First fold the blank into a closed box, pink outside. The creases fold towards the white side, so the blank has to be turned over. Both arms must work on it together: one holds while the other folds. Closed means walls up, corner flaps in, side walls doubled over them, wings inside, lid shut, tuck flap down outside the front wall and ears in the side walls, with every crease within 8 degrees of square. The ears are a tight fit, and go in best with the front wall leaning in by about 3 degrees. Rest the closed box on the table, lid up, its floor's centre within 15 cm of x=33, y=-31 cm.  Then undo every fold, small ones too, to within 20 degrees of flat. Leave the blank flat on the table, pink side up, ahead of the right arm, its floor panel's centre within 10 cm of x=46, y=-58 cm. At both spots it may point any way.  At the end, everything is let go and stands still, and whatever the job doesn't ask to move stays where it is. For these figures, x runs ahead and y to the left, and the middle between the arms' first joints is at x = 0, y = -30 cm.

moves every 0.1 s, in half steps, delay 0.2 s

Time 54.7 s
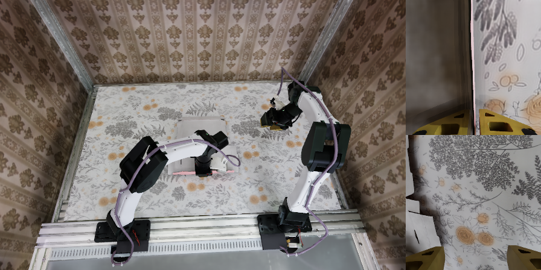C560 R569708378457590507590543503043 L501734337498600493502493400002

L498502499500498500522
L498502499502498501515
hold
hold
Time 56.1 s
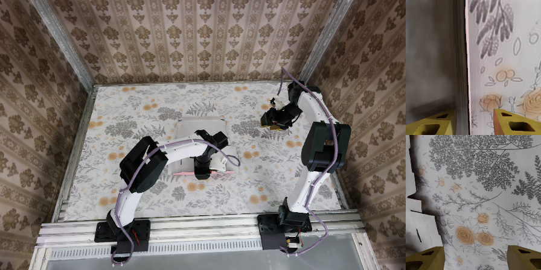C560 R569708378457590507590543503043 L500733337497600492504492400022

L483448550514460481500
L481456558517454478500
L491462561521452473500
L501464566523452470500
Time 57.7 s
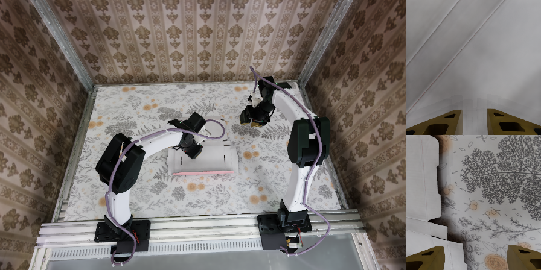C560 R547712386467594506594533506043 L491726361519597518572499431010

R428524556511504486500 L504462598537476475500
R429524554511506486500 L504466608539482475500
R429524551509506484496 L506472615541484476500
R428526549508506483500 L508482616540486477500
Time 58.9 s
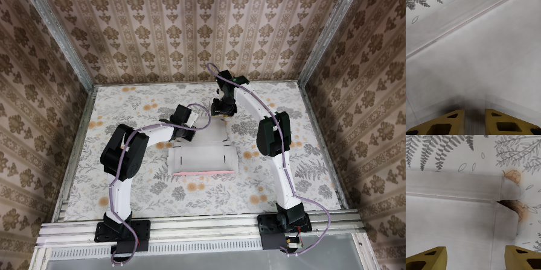C560 R520718401480597514598519508040 L487732391529582549587499451010

R505512504 L514464538519498492500
R503510502 L511480536518498493491
R500506503 L508498529516498495491
L503518520512498497500
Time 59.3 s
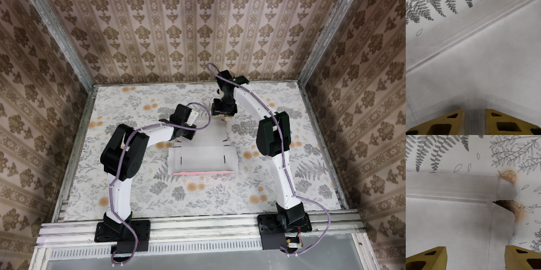C560 R521719401481597514598518508040 L488730393530580551587499451006

L498536509508498496500
L496532502
L494532501
L495526504
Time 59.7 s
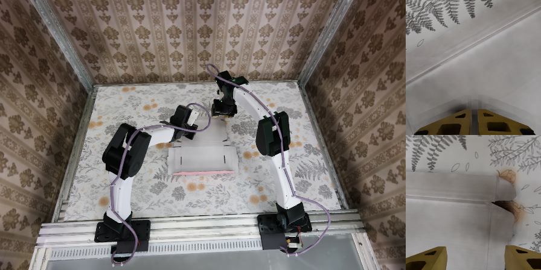C560 R521720401482597514598518507040 L488734394531578555587500451000

L496528502
L494526501
L492530497
L490536493
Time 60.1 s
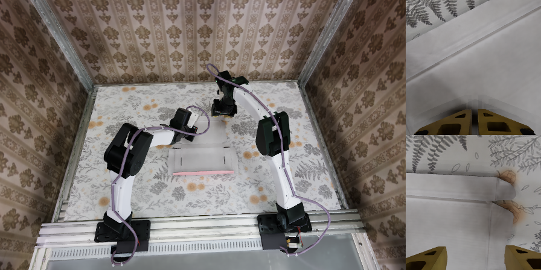C560 R521719401481597514598518507040 L488735395532576557587500452000

L489542492
L487548488495500504500
L484554485494500505500
L483554482491500506500
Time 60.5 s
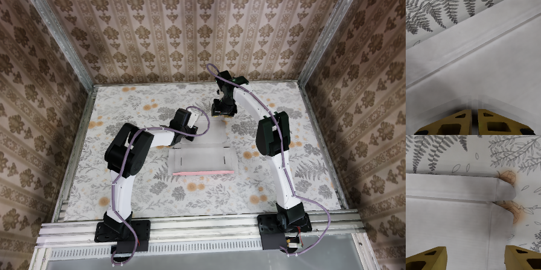C560 R521719401481597514598518507040 L489735396533574559587500452000

L482552481490500507500
L481554478487500508500
L481554478487500508500
L480554477487500508500
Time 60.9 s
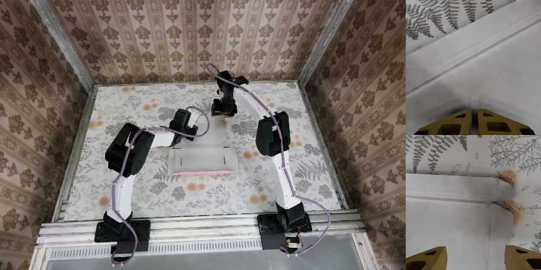C560 R521719401481597514598518507040 L489735397534572561588500452000

L481554476487500508500
L481554476487500508500
L481554476486500509500
L481554476486500509500
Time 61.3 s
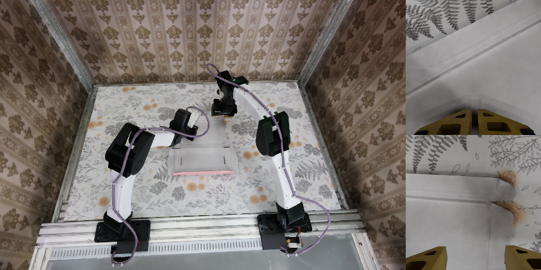C560 R521719401481597514598518507040 L489735397534571561588500452000

R514520515504498508500 L481554476486500509500
R523538530506498515500 L481552476486500509500
R524540528506498515500 L481552476486500509500
R520530533511494518500 L481552476486500509500
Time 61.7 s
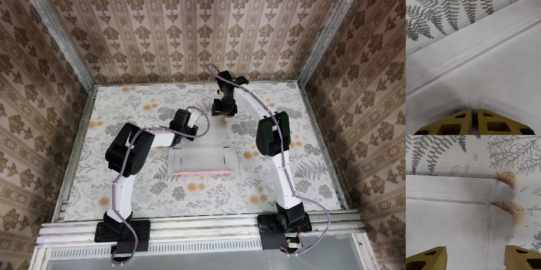C560 R523722402481597514598519506040 L489735397534571561588500452000

R503520535516490519500 L481552476486500509500
R494518531516486519500 L481552476486500509500
R494512528516486519500 L481552476486500509500
R493508522514488515500 L481552476486500509500
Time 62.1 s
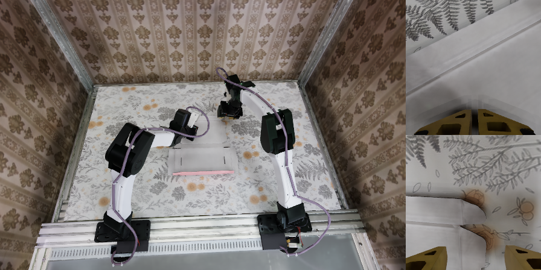C560 R528729406476596516597524504040 L489735397534571561588500452000

R490504513509490512494 L481552476486500509500
R487498508508490509494 L481552476486500509500
R486498502507490508500 L481552476486500509500
R487498500505490506500 L481552476486500509500
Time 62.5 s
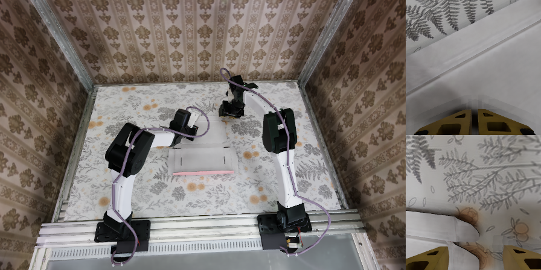C560 R529730409472594519596528506036 L489735397534571561588500452000

R490500497504492505500 L481552476486500509500
R490498497504492505500 L481552476486500509500
R491504498504494505500 L481552476486500509500
R493504500503494502500 L481552476486500509500
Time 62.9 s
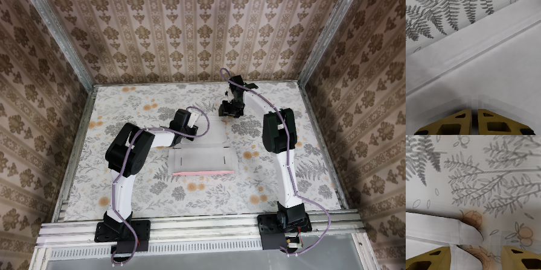C560 R529731409470594519595529508034 L489735397534571561588500452000

R495504504 L481552476486500509500
R494504505 L481552476486500509500
R495510504 L481552476486500509500
R496516499 L481552476486500509500
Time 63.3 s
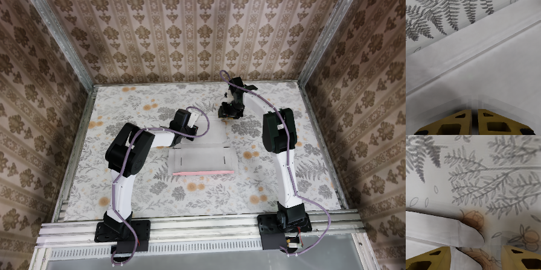C560 R528732409469593519595530510034 L489735397534571561588500452000

R497516498 L481552476486500509500
R497512498 L481552476486500509500
R496508499 L481552476486500509500
R496508499 L481552476486500509500
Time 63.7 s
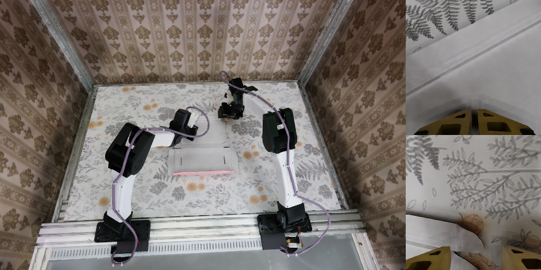C560 R528733409469593520595530510034 L489735397534571561588500452000

R497508498 L481552476486500509500
R497508498 L481552476486500509500
R497508498 L481552476486500509500
R498508496 L481552476486500509500
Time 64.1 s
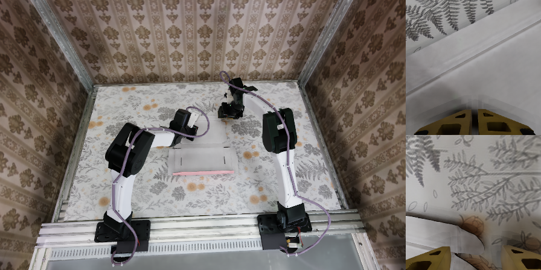C560 R528733409468593520595530511034 L489735397534571561588500452000

R498508496 L481552476486500509500
R500506497 L481552476486500509500
R498506499 L481552476486500509500
R500504500 L481552476486500509500
L481552476486500509500
L481552476486500509500
L481552476486500509500
R494502501 L481552476486500509500
R488502499 L481552476486500509500
R486502499 L481552476486500509500
R480502500 L481552476486500509500
R480498500 L481552476486500509500
R480494500500502497500 L481552476486500509500
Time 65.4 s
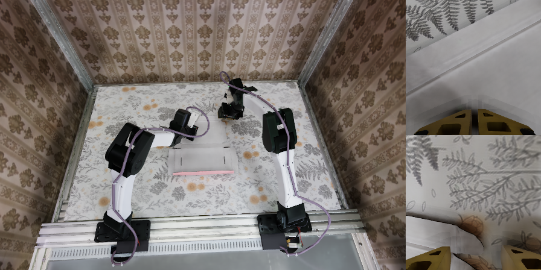C560 R528734409468593520595530511034 L489735397534571561588500452000

R484492498499504494500 L481552476486500509500
R487488498499506492500 L481552476486500509500
R490488497498508486500 L481552476486500509500
R492486497499510482500 L481552476486500509500
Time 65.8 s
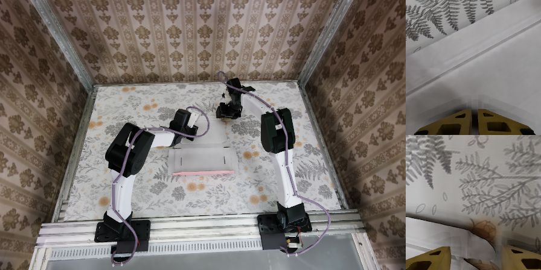C560 R525734409468593520595530513034 L489735397534571561588500452000

R491484498500510480500 L481552476486500509500
R488480496501510478500 L481552476486500509500
R485482496500510477500 L481552476486500509500
R484482495501512476500 L481552476486500509500
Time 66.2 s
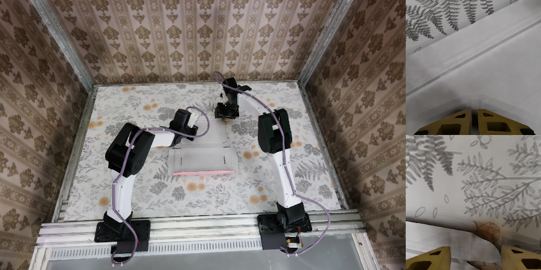C560 R525734410477595520597521511034 L489735397534571561588500452000

R482484494501512476500 L481552476486500509500
R482486491501512476500 L481552473486500509500
R483486490500508483500 L482552474486500509500
R484486488500506490500 L482552474486500509500
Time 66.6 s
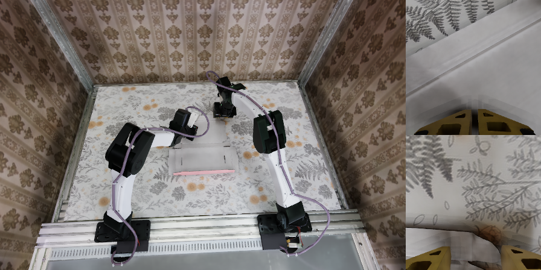C560 R524734410488597522599511508034 L489735397534571562588500452000

R484488488 L483552472486500509500
R484488488 L483552472484500511500
R486486489 L483552472484500511500
R486486489 L483552472484500511500
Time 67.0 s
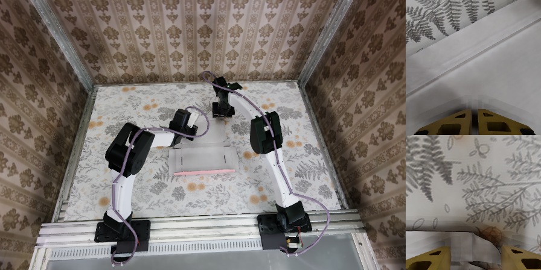C560 R523734411493597523600505506034 L489735398534571562588500452000

R484488491 L482552471484500511500
R489492492 L483552472484500511500
R498498496 L483552472484500511500
R515500504 L483552472484500511500
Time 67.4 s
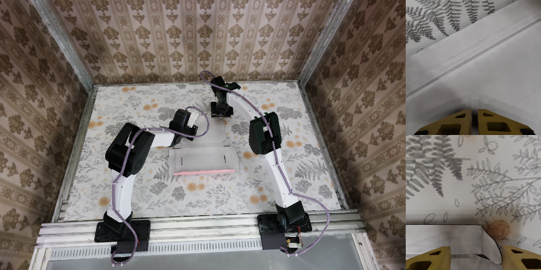C560 R521732410494597523600505506034 L489735398534571562588500452000

R520500507 L483552472484500511500
R517500508 L483552472484500511500
R517500508 L483552472484500511500
R514500505 L482552471484500511500
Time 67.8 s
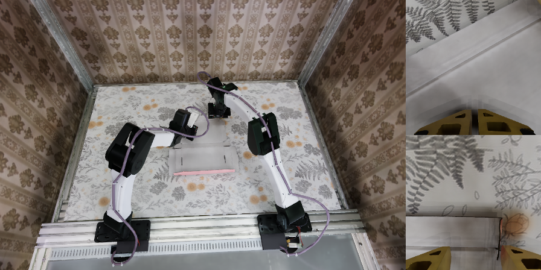C560 R519732408493597522600506507034 L489735398534571562588500452000

R508500503 L483552472484500511500
L483552472484500511500
L483552472484500511500
L483552472484500511500
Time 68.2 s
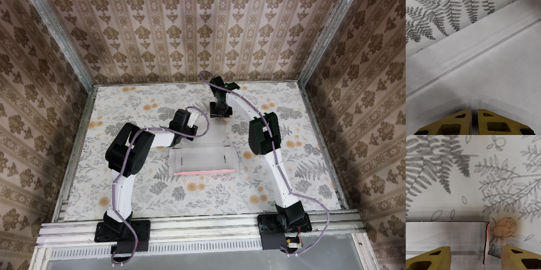C560 R520732409493597522600506505034 L489735398534571562588500452000

R503504500499500494500 L483552472484500511500
R509506502497500490500 L482552471484500511500
R509508504497500490500 L483552472484500511500
R513510502497500488500 L483552472484500511500
R517512500495500484500 L483552472484500511500
R517508500496500485500 L482552471484500511500
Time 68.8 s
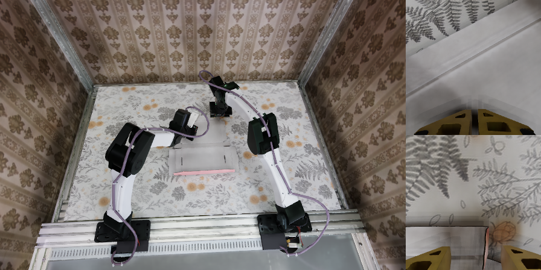C560 R521733410495598521600504505034 L489735398534571562588500452000

R514506498497500488492 L483552472484500511500
R513504492497498490492 L482552471484500511500
R508500496498498493500 L483552472484500511500
R506498499 L482552471484500511500
